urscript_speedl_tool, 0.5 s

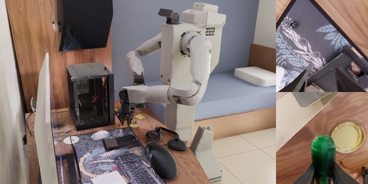R 8 811 1923, 0 100 -1, -15 -1 -99, 24. L -79 805 1592, 0 100 0, 89 0 -45, 42. Camera 883, 0 34 94, 100 0 0

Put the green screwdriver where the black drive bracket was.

speedl(in_tool([-0.064, -0.074, 0.091, 0.01, 0.00, 0.25]), a=5) # right
rq_move(255) # right
speedl(in_tool([0.251, -0.001, 0.003, -0.01, 0.00, 0.93]), a=5) # left
rq_move(187) # left
